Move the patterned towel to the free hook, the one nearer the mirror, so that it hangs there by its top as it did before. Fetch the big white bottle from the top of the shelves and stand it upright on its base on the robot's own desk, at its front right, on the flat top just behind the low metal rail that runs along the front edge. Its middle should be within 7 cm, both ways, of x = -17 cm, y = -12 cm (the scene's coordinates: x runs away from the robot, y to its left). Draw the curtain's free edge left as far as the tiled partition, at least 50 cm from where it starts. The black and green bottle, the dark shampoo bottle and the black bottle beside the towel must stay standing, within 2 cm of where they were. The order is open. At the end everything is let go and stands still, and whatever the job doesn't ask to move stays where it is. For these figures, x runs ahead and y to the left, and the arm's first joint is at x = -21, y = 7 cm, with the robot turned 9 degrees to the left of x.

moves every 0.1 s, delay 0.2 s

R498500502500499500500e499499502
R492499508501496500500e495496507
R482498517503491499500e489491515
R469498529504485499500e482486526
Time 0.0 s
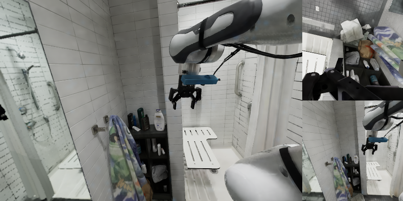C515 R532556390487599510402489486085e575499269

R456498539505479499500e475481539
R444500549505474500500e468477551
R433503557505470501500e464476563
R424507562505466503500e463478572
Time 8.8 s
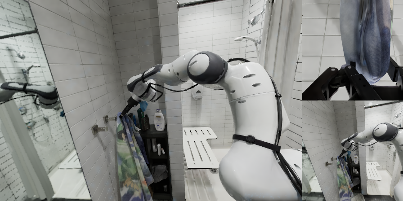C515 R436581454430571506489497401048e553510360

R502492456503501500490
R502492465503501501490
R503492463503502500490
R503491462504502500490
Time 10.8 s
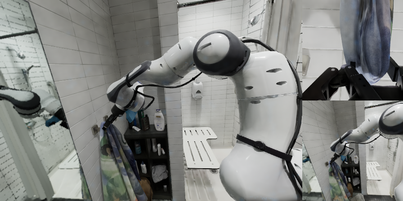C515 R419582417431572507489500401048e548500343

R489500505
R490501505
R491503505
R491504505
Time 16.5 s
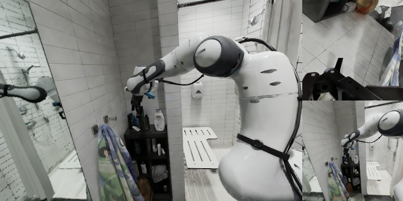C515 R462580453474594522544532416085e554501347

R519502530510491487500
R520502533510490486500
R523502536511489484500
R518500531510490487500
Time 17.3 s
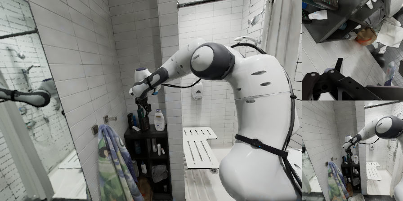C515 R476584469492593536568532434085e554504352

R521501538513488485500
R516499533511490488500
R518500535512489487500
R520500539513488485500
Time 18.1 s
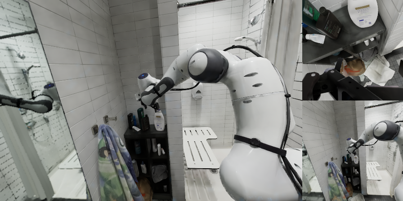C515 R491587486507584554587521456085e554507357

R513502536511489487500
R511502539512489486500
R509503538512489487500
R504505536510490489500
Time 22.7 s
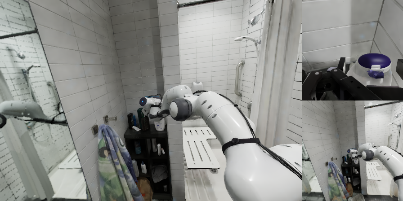C515 R505607534532553578593501462078e540552382

R503505502497502501500
R502504499497502501500
R502503498497502501500
R501502498497502501500
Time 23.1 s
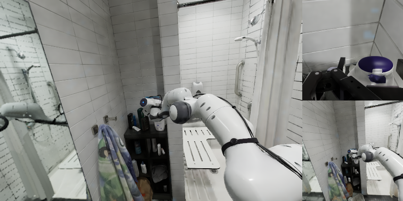C515 R506608536532553579593500462078e540555383

R501503498497502501500
R501502498497501500500
R501502499
R500502499
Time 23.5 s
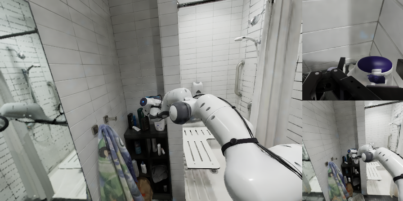C515 R506608536533554578592500461078e540556383

hold
hold
hold
R501500500500500501460
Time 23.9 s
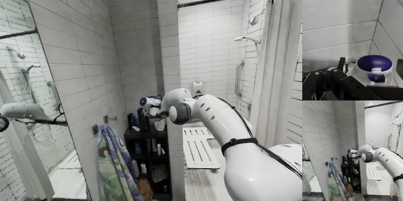C515 R506609536533555577592500461078e540556383

R501500500500500501460
R501500500500500500460
R501500500500500500460
R501500500500500500460
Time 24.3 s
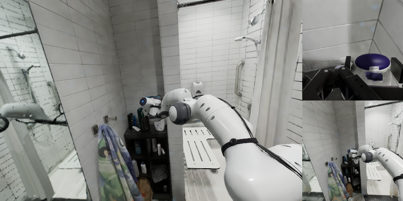C515 R506609536533555577592500461062e540556383

R501500500500500500460
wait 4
R500490499
R500480497
R497473484500502500490
R495468470500504500490
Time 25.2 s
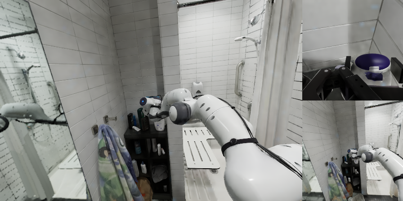C515 R506609536533555577592500461062e540555383

R495470466500504500490
R495474455500506499490
R496478449500507499490
R498482444501508498490
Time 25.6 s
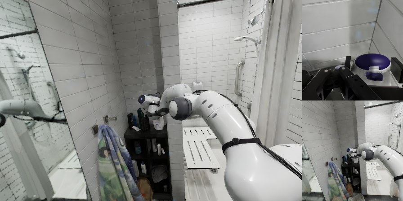C515 R503603530534556576591501459062e539547380

R500482442502509498490
R503481442502509497490
R506479443503509497490
R511479444504511497490
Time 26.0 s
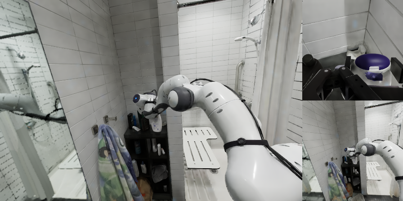C515 R499601516539558571588501452062e538534374

R515479444504512497490
R517480443504514498490
R516483458503510498490
R520484458503512499490
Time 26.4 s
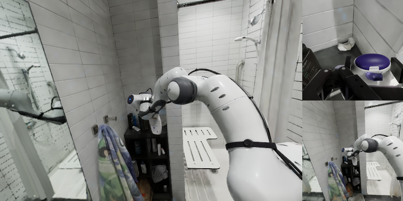C515 R498599503546557568583499444062e537525368

R524486456502515500490
R528486452503518500490
R530486449503519499490
R533486449503520499490
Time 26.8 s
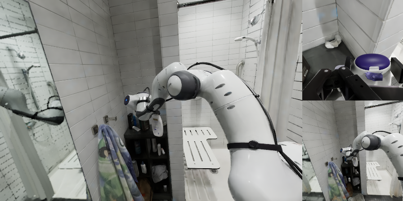C515 R502597492554557562576498435062e536520363

R532486455503519499490
R534486457503520500490
R536487457504521500490
R534488462504519500490
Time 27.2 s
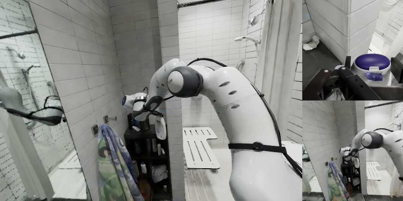C515 R508596479566557550562497422062e536516359

R535488461504519499490
R536488459504520499490
R533487461504519499490
R534487461504519499490
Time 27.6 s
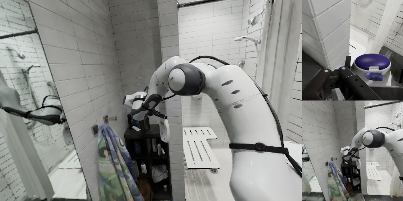C515 R516596468574557536546497411062e536514357

R536486459504520499490
R535487463504519499490
R538487462504519498490
R540487461504520498490
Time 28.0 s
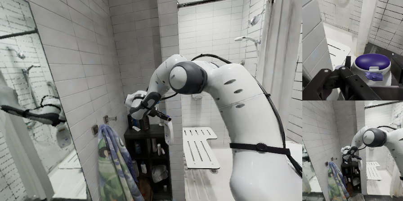C515 R523596457580556521528496404062e537512356

R538488463504519498490
R539488462504520499490
R541488460504520499490
R539488462504519499490
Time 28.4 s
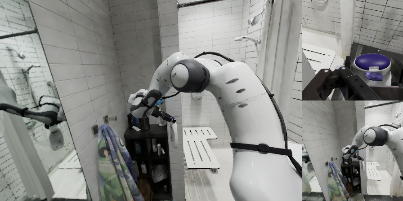C515 R531596447583555506510496401062e538511355

R541488461504520498490
R542489459504521498490
R540489461504520498490
R541489460504520498490
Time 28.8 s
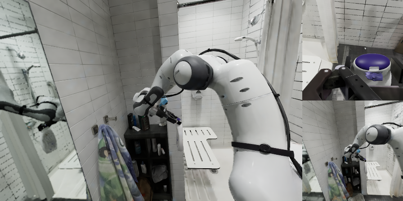C515 R541595436583555488488496401062e542508353

R542489459504520498490
R541489460504519498490
R542489459504520498490
R543489457504521498490
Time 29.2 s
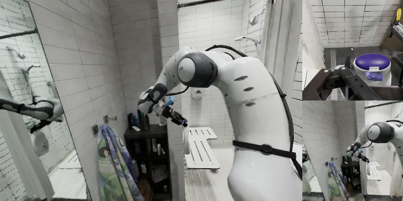C515 R549595427580555474472495404062e545506352

R542489458504520498490
R542490457504520497490
R542490456504521497490
R541490457504520497490
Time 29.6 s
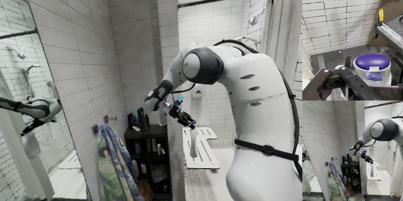C515 R559595418574555460455496411062e549503349

R542490456504521498490
R542491456503521498490
R541491456503521498490
R541491455503521497490
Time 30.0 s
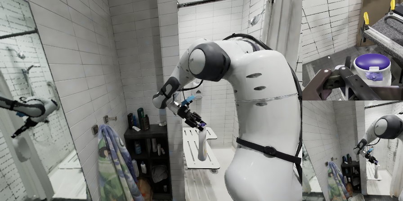C515 R570594407564554446437496422062e554500345

R540491454503521497490
R538491455503521497490
R537492454503521497490
R537492454503521497490
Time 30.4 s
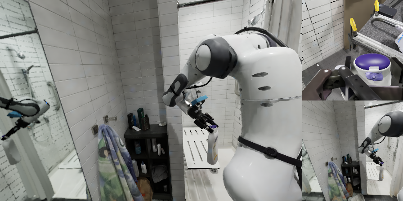C515 R580594398554554435425496434062e559498342

R534492456503520497490
R525493464503515497490
R521493468503514497490
R517494472503512497490
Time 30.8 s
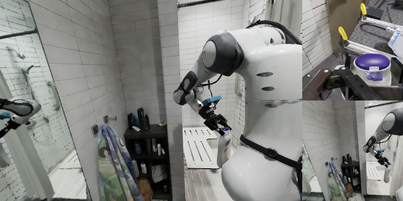C515 R590593388542553427414497448062e563496339

R515494474503511497490
R515494475503511498490
R513494477503510498490
R511494479503509498490
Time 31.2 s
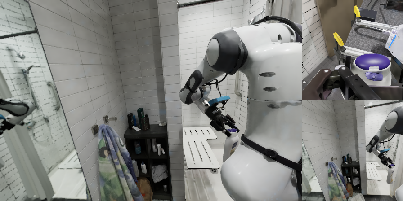C515 R595593383535553423410497457062e565495336

R510495480503508497490
R509495480503508497490
R508495481502508497490
R508495481502507497490
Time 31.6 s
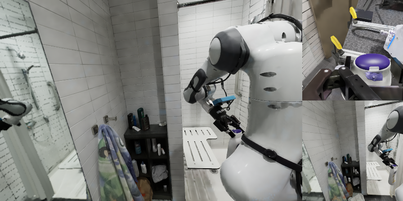C515 R598593380531553421408497461062e566494335

R506495484502506498490
R504495485503505498490
R503494487503504498490
R502494487503504497490
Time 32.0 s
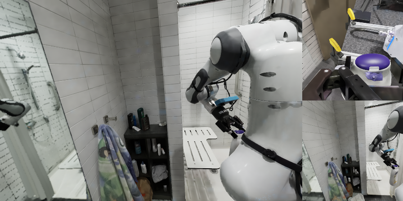C515 R600593379529553420407497465062e567494335

R502494488503504497490
R502495488503504497490
R502495489502503498490
R501497492
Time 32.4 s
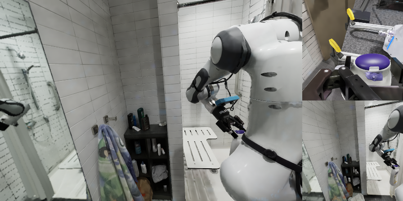C515 R600593378528553420406498466062e567494334

R500499496
R500500499
R500502502
R500502503
